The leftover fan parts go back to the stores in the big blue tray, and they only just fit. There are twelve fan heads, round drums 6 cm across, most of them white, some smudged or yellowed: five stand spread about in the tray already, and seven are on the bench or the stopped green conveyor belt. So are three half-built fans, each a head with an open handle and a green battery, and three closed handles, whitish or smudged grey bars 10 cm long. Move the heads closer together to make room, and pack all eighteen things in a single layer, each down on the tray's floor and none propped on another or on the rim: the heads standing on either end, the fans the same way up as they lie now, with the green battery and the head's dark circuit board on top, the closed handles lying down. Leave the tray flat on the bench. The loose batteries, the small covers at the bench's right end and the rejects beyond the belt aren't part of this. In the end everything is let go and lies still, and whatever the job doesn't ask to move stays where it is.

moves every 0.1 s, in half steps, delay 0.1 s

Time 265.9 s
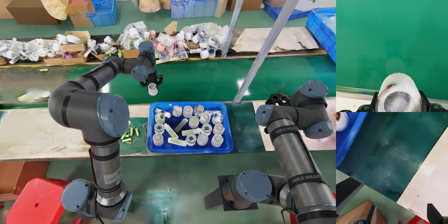C559 R622704346500600500583500555071 L474722420500600499600500508056

L639476318500616500490
L629478311500618500490
L617482313500616500490
L601484322500608500490
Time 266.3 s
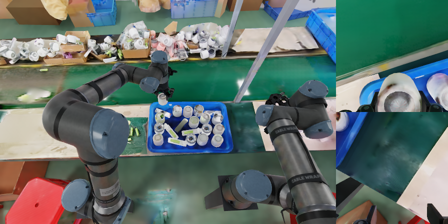C559 R622704346500600500583500555071 L490719399500600499592500461056

L582486339502596500490
L564490366502580498490
L544492398502560498490
L528494434502538498490
